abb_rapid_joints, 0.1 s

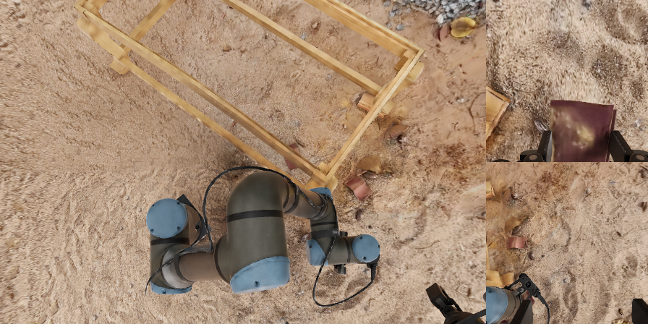R joints -73 -54 -112 -79 83 16, 372 -337 707, 46 -2 -89, -2 -100 1, 88. L joints -125 -124 -113 -35 90 12, 362 -152 217, -3 0 -100, -74 -67 3, 56. Camera 69 14 1554, 19 22 -96, 76 -65 0
T_ROB_R: MoveAbsJ [-73.0,-54.5,-111.9,-78.6,82.5,15.8], vmax, fine, tool0;
T_ROB_R: g_MoveTo 87.6;
T_ROB_L: MoveAbsJ [-125.3,-124.2,-113.4,-34.9,89.9,12.4], vmax, fine, tool0;
T_ROB_L: g_MoveTo 55.9;

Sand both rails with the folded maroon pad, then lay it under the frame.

T_ROB_L: MoveAbsJ [-119.1,-111.6,-112.7,-45.0,90.9,26.6], vmax, fine, tool0;
T_ROB_L: g_MoveTo 15.2;
